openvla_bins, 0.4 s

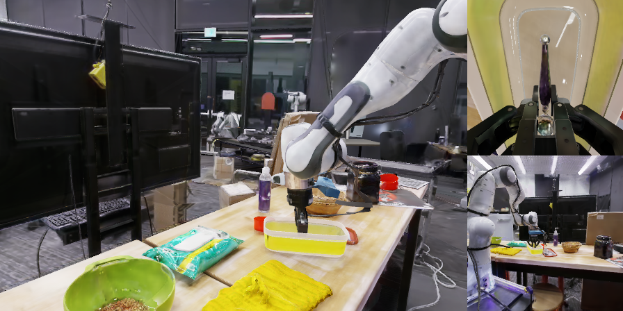R 204 253 862, 8 98 16, 14 -17 98, 14. Camera 420, 3 -98 -18

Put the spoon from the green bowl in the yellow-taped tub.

128 128 128 128 128 128 0
